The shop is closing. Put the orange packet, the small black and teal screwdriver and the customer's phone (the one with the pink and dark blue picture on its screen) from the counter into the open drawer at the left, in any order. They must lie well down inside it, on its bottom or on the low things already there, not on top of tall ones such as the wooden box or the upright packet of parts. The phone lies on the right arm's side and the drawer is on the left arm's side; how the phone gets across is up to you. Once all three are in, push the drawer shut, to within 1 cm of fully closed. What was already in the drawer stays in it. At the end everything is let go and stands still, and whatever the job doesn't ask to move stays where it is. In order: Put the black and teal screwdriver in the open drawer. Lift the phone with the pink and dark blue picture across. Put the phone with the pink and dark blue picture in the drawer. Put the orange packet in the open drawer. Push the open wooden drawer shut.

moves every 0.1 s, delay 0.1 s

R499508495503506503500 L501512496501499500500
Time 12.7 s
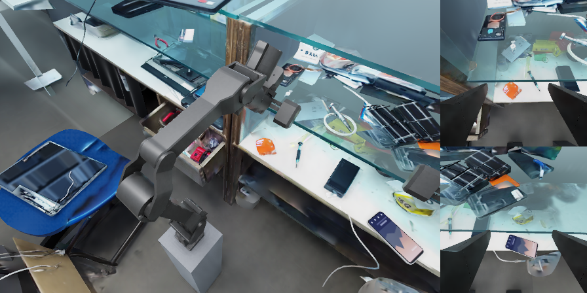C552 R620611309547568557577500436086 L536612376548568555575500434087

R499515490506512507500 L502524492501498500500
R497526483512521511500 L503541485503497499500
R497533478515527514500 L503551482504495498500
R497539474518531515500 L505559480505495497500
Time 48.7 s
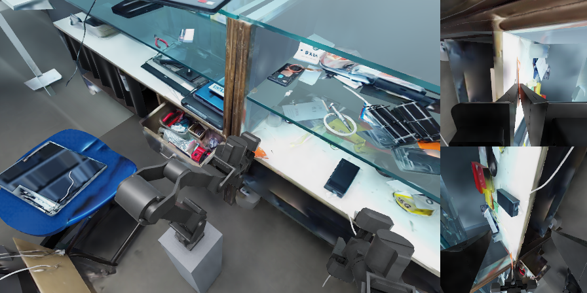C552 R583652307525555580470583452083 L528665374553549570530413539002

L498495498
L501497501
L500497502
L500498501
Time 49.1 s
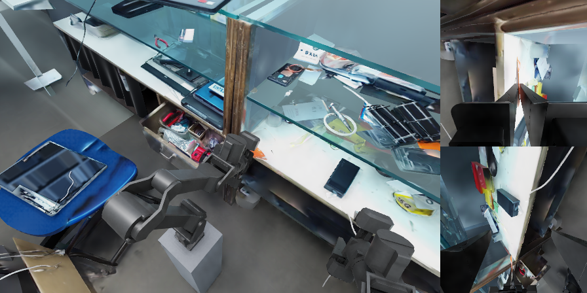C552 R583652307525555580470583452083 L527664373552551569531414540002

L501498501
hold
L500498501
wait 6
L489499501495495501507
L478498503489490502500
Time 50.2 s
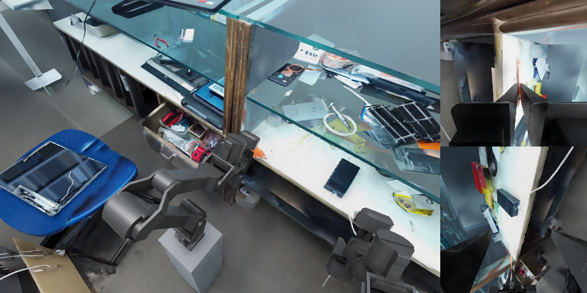C552 R583652307525555580470583452083 L527663373551551569531414541002

L463500504481482503500
L454500505477476504500
L450502510477471502500
L448505516479467500500
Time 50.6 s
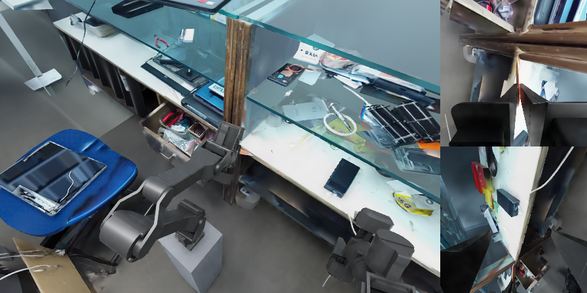C552 R583652307525555580470583452083 L512663375530570564519429568002

L451509524484465497500
L452512529487463496500
L454517535491463495500
L454518539494463495500
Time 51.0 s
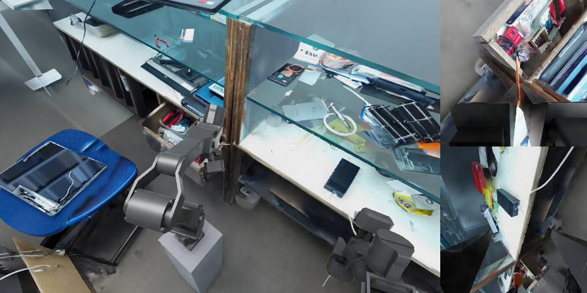C552 R583652307525555580470583452083 L492667385503583556479446581002

L457521539496466496500
L460520540498470497500
L463522539499475498500
L465522539500478499500
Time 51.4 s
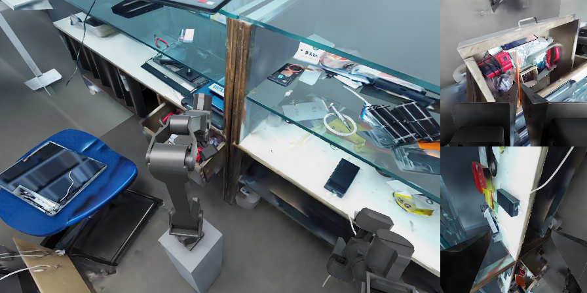C552 R583652307525555580470583452083 L476675400482586548442451566002

L468522538501481500500
L469522538502482500500
L472526532501485500500
L475529526499488500500
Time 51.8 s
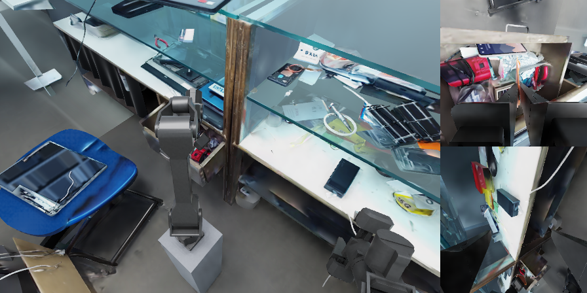C552 R583652307525555580470583452083 L463684415470585543428451548002

L482532518498492501500
L486533512497495500500
L490531507498497500500
L492528505498498500500
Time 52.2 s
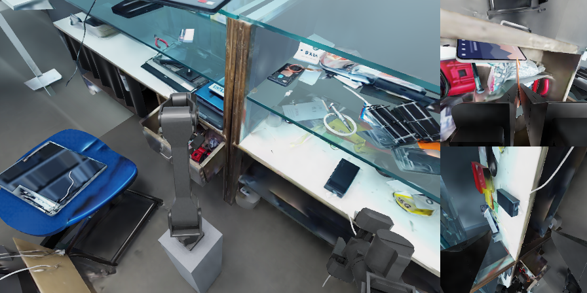C552 R583652307525555580470583452083 L456697421466586537423452542002

L496524501498499499500
L499520498
L501519491497500496500
L502518488496500495500
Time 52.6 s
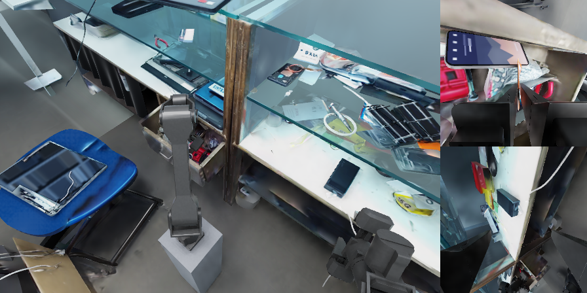C552 R583652307525555580470583452083 L455704424466586538422452541002

L500512490497500496515
L501507493498500498515
L501506493494499495521
L501502495492497492511
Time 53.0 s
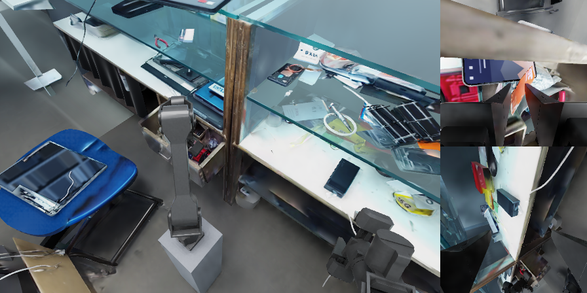C552 R583652307525555580470583452083 L455708420471590533420458543021

L506500491491500490519
L511499486490503489511
L518492483493509491509
L522485481495513493500
